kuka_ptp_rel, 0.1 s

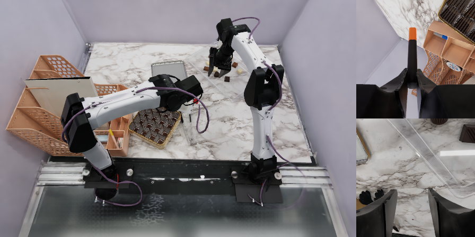R joints 16 133 129 -71 -6 19, 459 -152 110, 23 17 -96, -4 -98 -18, 46. L joints -61 94 84 -67 -43 47, 270 106 215, 67 21 -71, -74 28 -61, 13. Camera -189 15 839, 48 1 -88, 2 -100 0

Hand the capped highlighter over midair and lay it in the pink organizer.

R: PTP_REL {A1 -0.42, A2 0.97, A3 -0.49, A4 3.05, A5 0.65, A6 -2.04}
R: GRIP(45.5)
L: PTP_REL {A1 4.36, A2 0.09, A3 0.45, A4 -0.85, A5 1.73, A6 1.25}
L: GRIP(0.0)
